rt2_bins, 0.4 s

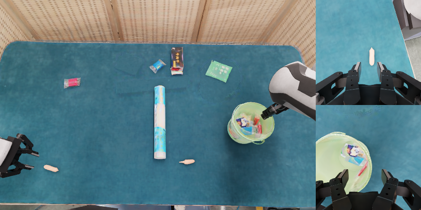R 472 -364 152, -5 9 -99, 54 -84 -10, 62. L 217 430 119, -5 -28 -96, -99 15 0, 32. Camera 169 8 872, 36 3 -93, 12 -99 1

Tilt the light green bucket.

0 128 128 122 127 128 128 166 128 128 128 128 128 128 159
